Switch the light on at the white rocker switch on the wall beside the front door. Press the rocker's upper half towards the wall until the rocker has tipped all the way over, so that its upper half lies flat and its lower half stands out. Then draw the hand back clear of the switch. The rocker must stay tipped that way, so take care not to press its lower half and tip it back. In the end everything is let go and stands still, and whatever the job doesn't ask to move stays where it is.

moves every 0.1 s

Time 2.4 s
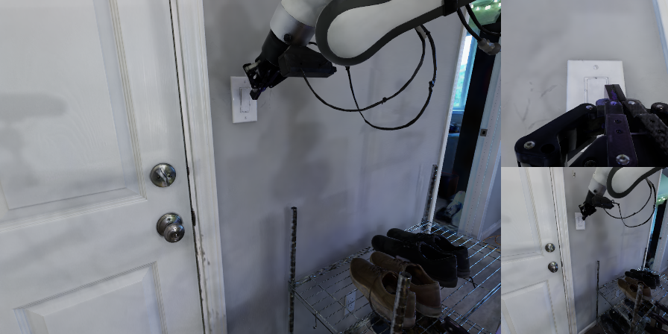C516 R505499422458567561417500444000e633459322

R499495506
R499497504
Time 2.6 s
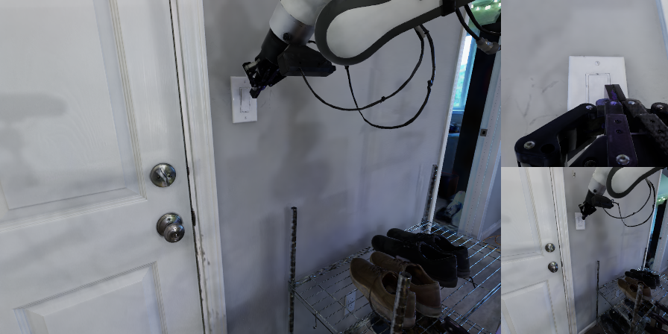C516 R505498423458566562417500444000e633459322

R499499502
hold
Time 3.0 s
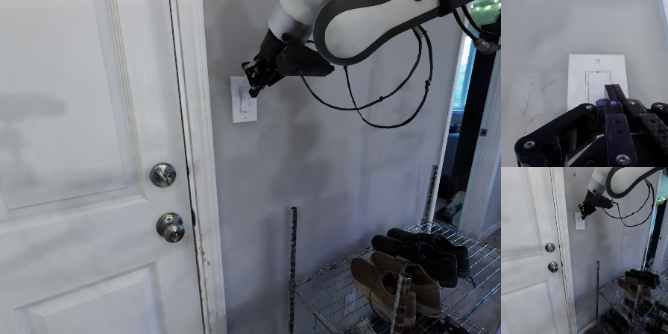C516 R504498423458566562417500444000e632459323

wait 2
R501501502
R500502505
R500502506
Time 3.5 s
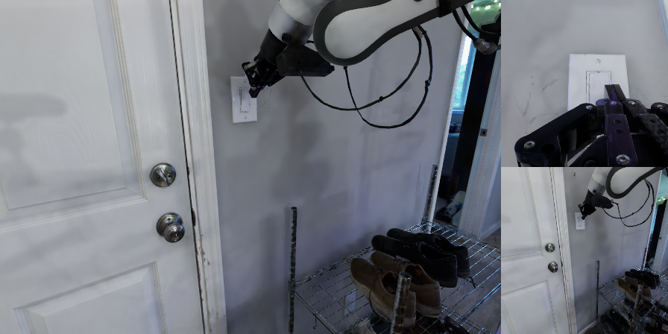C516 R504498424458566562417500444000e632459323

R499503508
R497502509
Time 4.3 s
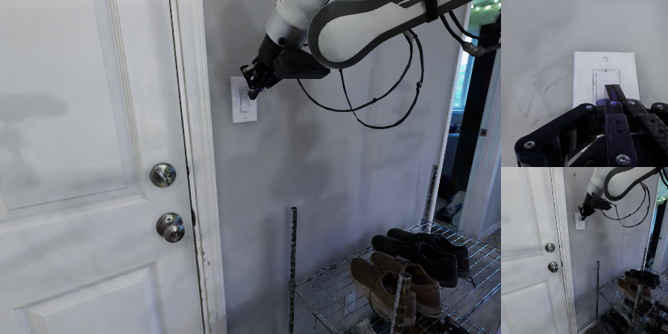C516 R503499428459567562417501445000e630460326

R495500507
R494500507
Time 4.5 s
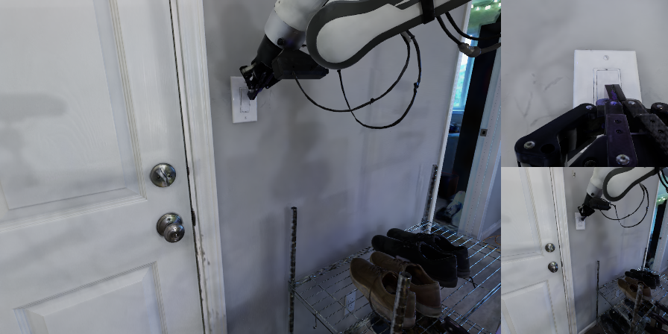C516 R503500429459567562417501445000e629460327

R494500507
R494500507
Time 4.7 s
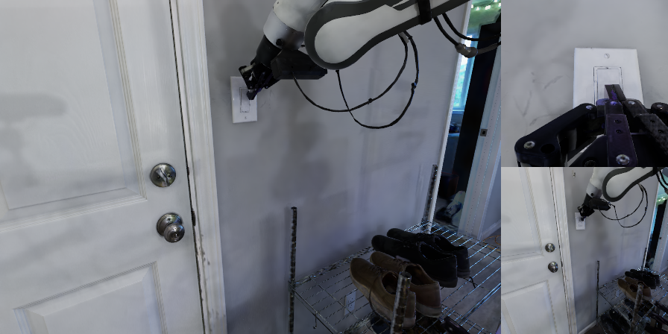C516 R502500430459567562417501445000e629460328

R494500506
R495500506
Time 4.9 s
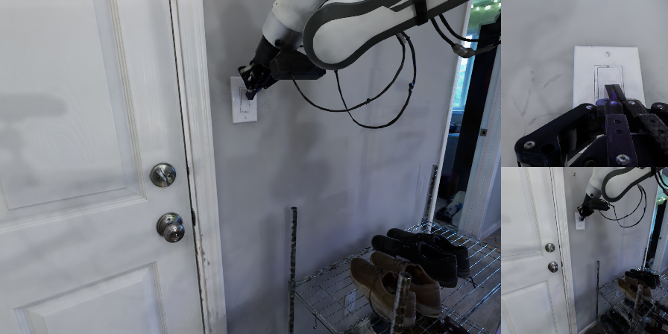C516 R502500431459567562417501445000e628460329

R495500506
R495500506
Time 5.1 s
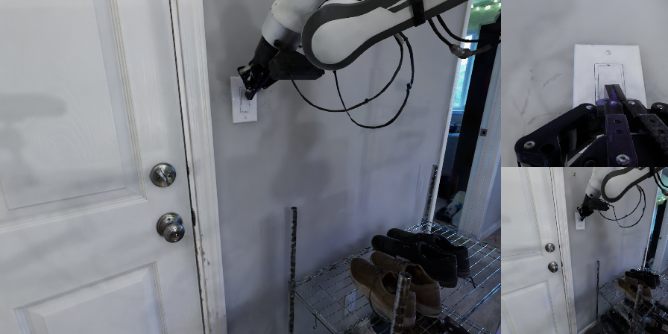C516 R501500432459566562417501445000e628460330

R495500505
R495500505
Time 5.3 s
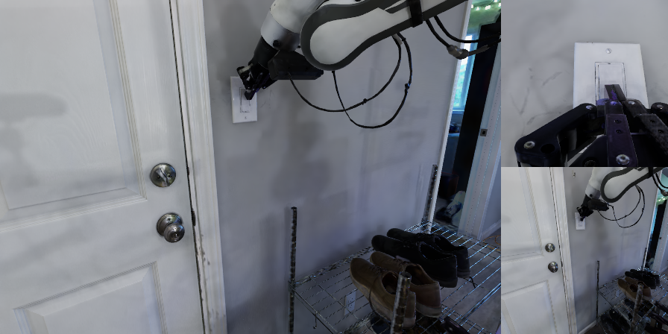C516 R501500432459566562417501444000e628460330

R495500505
R494500506
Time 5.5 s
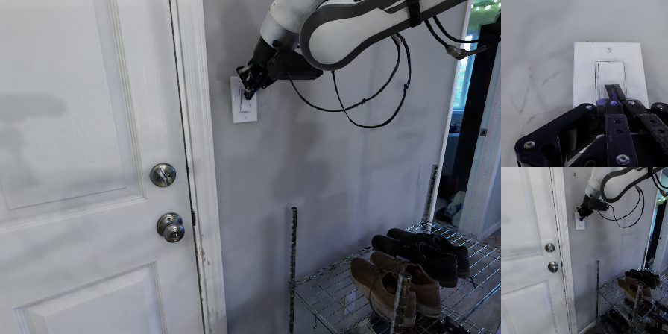C516 R501499433459566562417501445000e628460331

R500500500
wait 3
R508498487
R516495475
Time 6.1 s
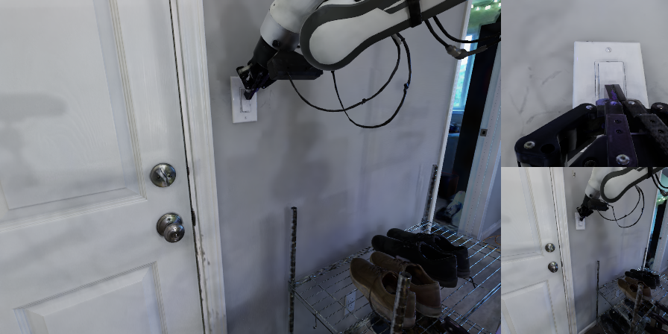C516 R501499433459566562417501445000e628460331

R516495475
R521493468499500500540
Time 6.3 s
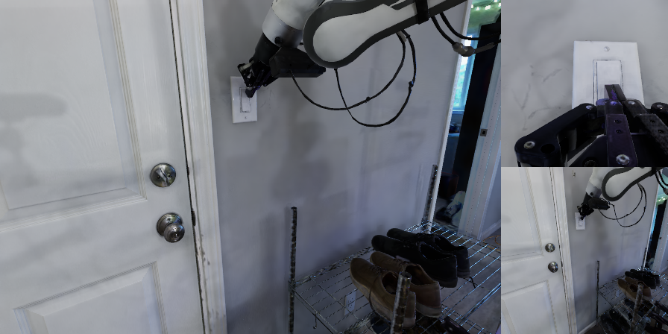C516 R502497430459565563417501444001e629460328

R523493466499500500540
R524493466498500499540
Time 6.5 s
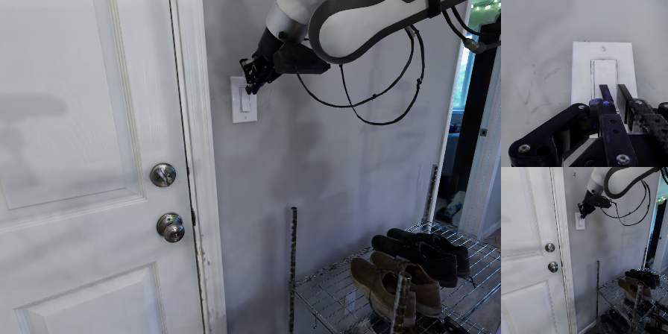C516 R504496427458565564417501445015e631459324

R523496470498500499540
R523494471498500499540
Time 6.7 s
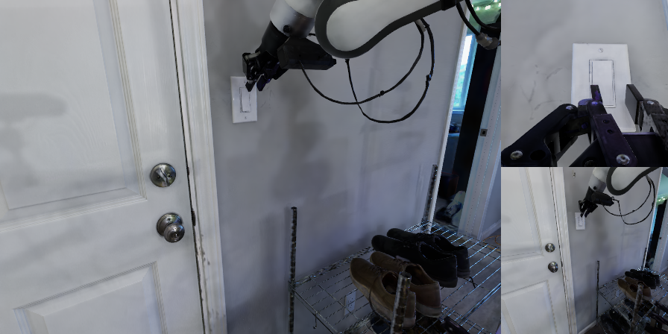C516 R506494423458565564416500445032e633459321

R523491471498499499540
R521492475498499498540
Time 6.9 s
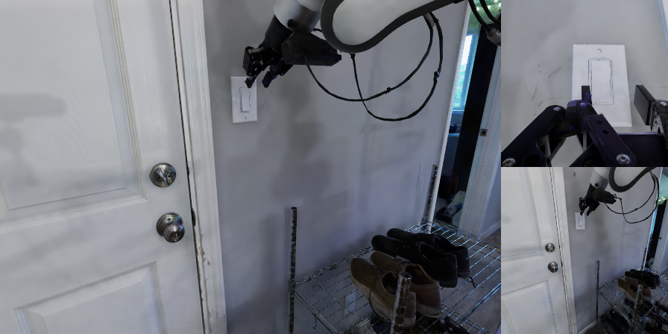C516 R507492420459565564416500446049e635459318

R519493479498499498540
R515498485498499499534
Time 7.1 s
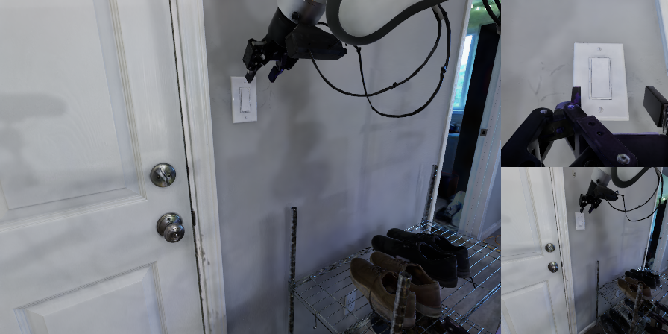C516 R509490418459564565416501446066e636460316

R512503489497498499526
R510506492497498499517
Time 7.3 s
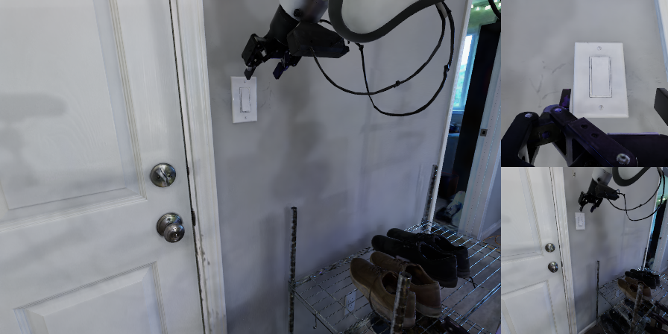C516 R509489418459564565416501446083e637460315

R509507493497498499509
R508506493497498499500
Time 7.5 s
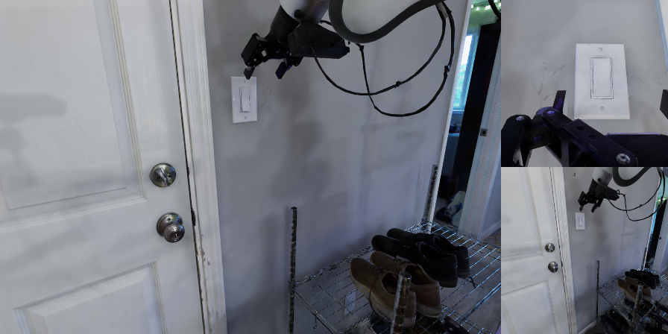C516 R510490418459565564416501446088e637460315

R507505492497498499500
R507503493
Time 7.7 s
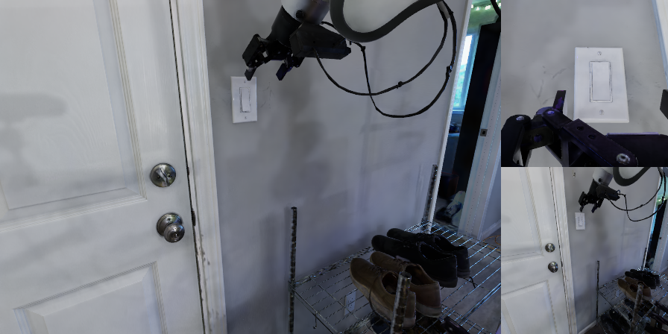C516 R510490417459566563416500445088e638460315

R506502495
R504501497
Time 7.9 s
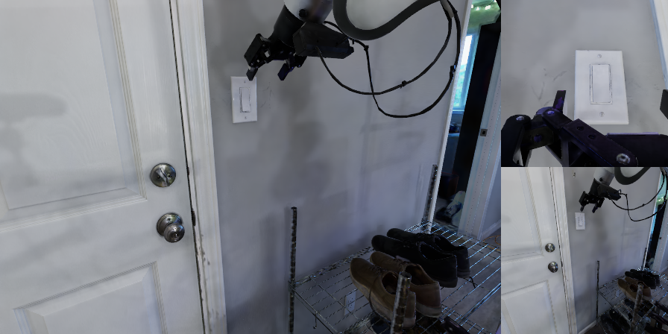C516 R511490416459566562417500445088e638460314

R502501499
hold
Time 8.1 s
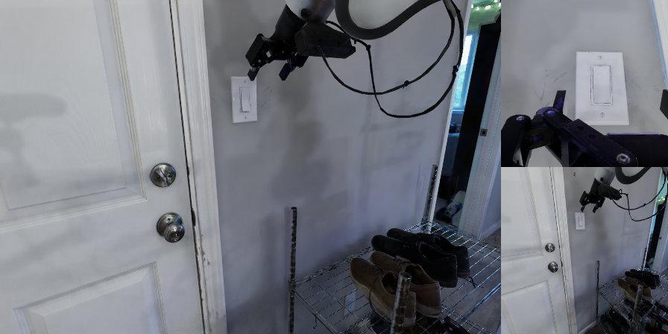C516 R512491416459566562417500445088e639460314

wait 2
R498500501
R498500501
R498500501
R498500501
R498499501
R498499501
R498499501
R498499501
R498499501
R498499501
R498499501
hold
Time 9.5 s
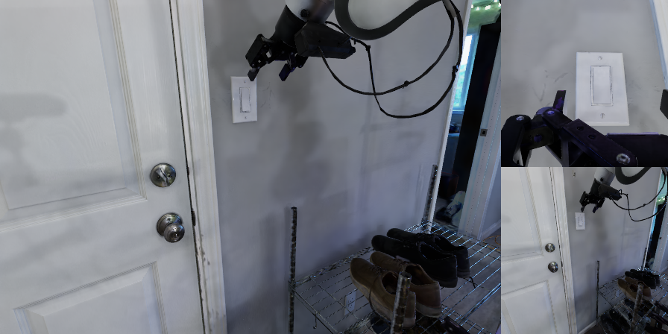C516 R512491416459566562417500445088e639460314

hold
hold
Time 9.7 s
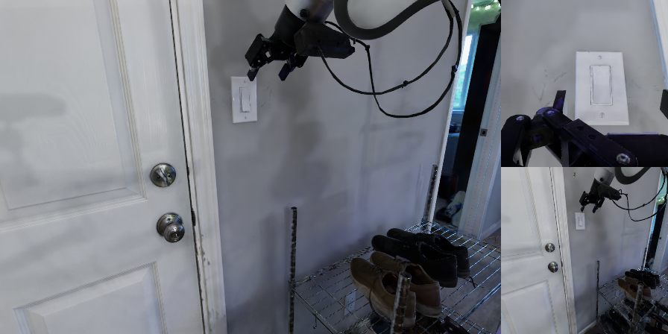C516 R511491416459566562417500445088e639460314

hold
hold
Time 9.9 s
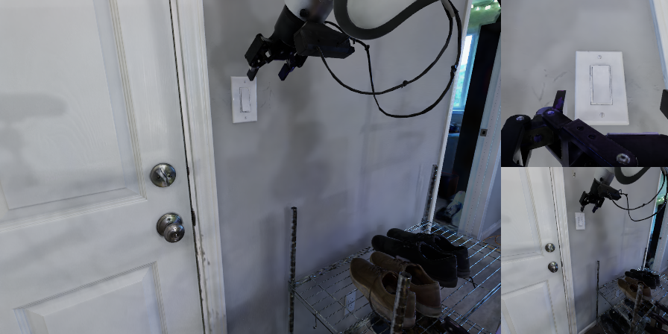C516 R511491416459566562417500445088e639460314

hold
hold
